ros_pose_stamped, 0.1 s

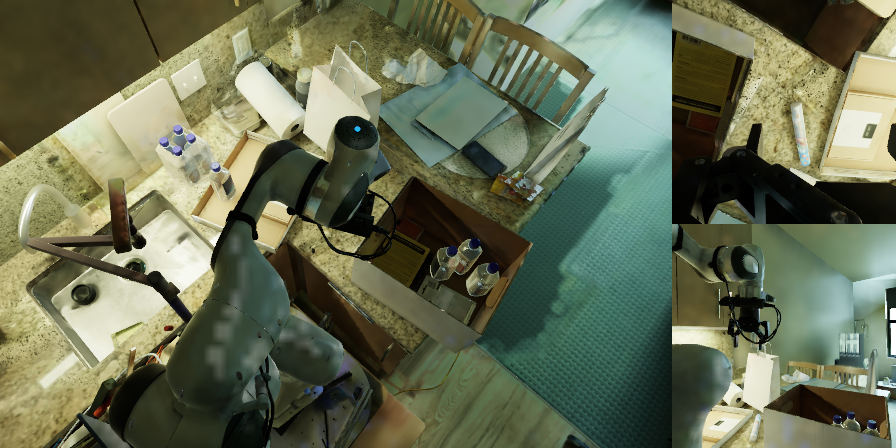R 290 110 607, 4 15 -99, -47 87 11, 89. Camera -88 -205 1489, 35 30 -89, 66 -75 1
pose: {position: {x: 0.2903, y: 0.1096, z: 0.6071}, orientation: {x: -0.242, y: 0.967, z: 0.066, w: 0.039}}
gripper: {position: 0.0885}

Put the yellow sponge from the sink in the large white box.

pose: {position: {x: 0.2973, y: 0.2031, z: 0.6463}, orientation: {x: -0.305, y: 0.952, z: 0.023, w: -0.008}}
